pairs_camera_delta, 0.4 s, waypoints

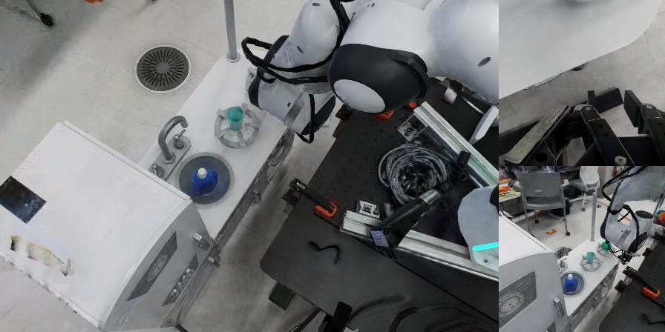R 177 -148 1174, 4 17 98, 79 -61 7, 35. Camera 1081, 0 -35 -94

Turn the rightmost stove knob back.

position x=-20 y=+11 z=+57 rotation rx=+1.3 ry=-5.0 rz=-19.3 grip=-1
